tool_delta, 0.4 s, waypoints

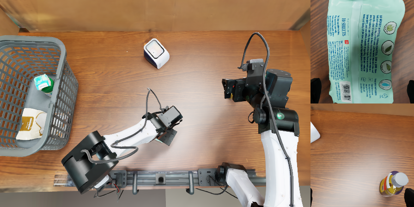R 296 626 303, -8 65 75, 100 1 10, 95. L 27 861 169, 9 98 15, 85 1 -52, 87. Camera 896, 0 95 33, 100 0 0

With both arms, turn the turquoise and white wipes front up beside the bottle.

R500500500500500500501 L496499518498498504501
